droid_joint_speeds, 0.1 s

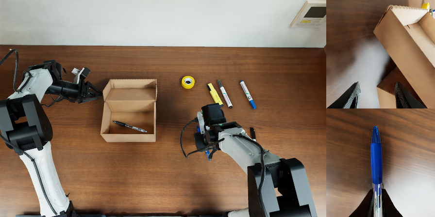R joints 11 94 46 -30 0 -3, 290 -190 16, 20 5 -98, 23 -97 -1, 9. L joints 14 142 112 -67 51 21, 468 231 48, 11 -78 -61, -8 -62 78, 40. Camera 44 -31 835, 43 0 -90, 1 -100 1

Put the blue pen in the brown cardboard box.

[0.00, 0.04, 0.01, -0.02, -0.05, 0.00, 1.00, 0.00, 0.00, 0.00, 0.00, 0.00, 0.00, 0.57]
